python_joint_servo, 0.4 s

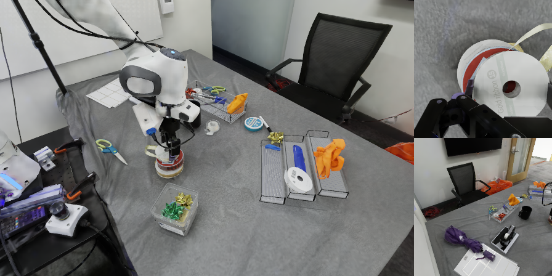R joints 4 29 -25 -128 18 142 -25, 445 -188 63, -20 5 -98, 18 98 1, 82. Camera 255 -730 624, 41 62 -67, 81 -58 -4
arm.servo_j([0.072, 0.501, -0.434, -2.241, 0.308, 2.479, -0.428])
arm.gripper.move(0.082)

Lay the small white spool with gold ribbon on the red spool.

arm.servo_j([0.065, 0.527, -0.436, -2.216, 0.306, 2.476, -0.425])
arm.gripper.move(0.042)
